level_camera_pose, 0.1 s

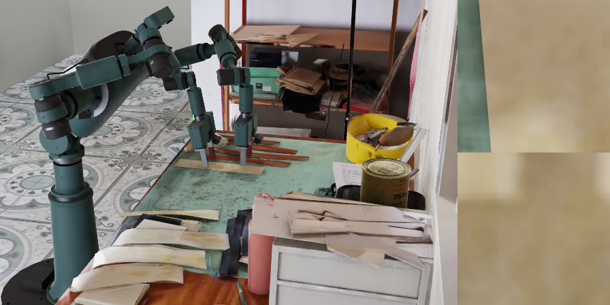R -66 866 2045, 19 98 -5, -25 0 -97, 72. L 58 850 2024, 1 100 0, -25 0 -97, 73. Camera 891, 0 38 92, 100 0 0
R483717761519598495475500403072 L515712756501600500475500403073

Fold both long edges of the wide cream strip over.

R484717761518598495474500403072 L514713753502600500475500403073
